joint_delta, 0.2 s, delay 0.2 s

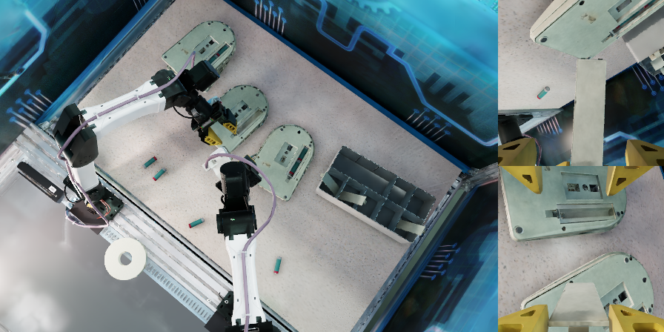R joints 44 86 68 -27 7 -37, 319 -24 195, 59 41 -70, 81 -32 49, 28. L joints -17 108 89 -50 49 -82, 361 60 175, 0 -78 -62, 82 -35 44, 45. Camera 138 -195 1281, 17 13 -98, 62 -79 0

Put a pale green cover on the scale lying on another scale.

R510509485561496522495 L485473485517515483501
